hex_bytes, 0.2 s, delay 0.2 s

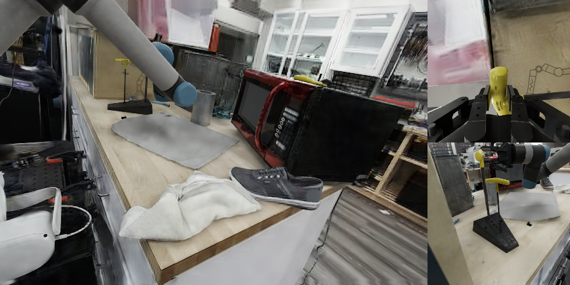R -269 9 1007, -35 -5 93, -14 99 0, 24. Camera 301, 7 37 93, 98 -18 0

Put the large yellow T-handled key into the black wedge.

7FF80A7FF800800800FFF
